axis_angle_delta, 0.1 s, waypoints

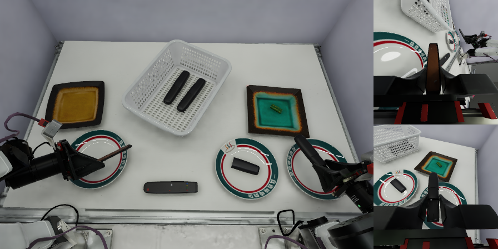R 189 -383 110, 92 32 -24, 33 -94 2, 31. L 209 251 94, 48 -83 -30, -43 -51 74, 35. Camera 1 5 707, 47 -1 -88, -2 -100 1

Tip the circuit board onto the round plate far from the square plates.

right position: -0.8 -4.1 -1.2; rotation: 0.06 -0.08 -0.99 9.3; gripper: 2.0
left position: -1.0 3.1 -0.6; rotation: 0.12 0.87 0.49 8.0; gripper: 0.0
